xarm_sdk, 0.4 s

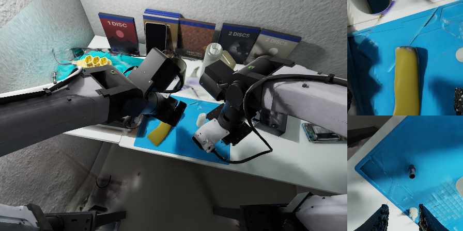R 224 -157 82, -3 -3 -100, 82 57 -4, 30. L 313 6 112, 43 -28 -86, -53 -85 2, 94. Camera 48 -1 549, 47 -3 -88, -4 -100 2
right.set_servo_cartesian([223.7, -156.6, 81.9, -177.5, 0.5, 124.8])
right.set_gripper_position(271)
left.set_servo_cartesian([312.9, 6.5, 111.6, 179.0, -30.9, -31.5])
left.set_gripper_position(850)

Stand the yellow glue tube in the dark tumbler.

right.set_servo_cartesian([217.3, -157.1, 78.7, -179.5, 0.4, 130.0])
right.set_gripper_position(263)
left.set_servo_cartesian([322.7, -4.0, 82.0, 180.1, -31.6, -30.8])
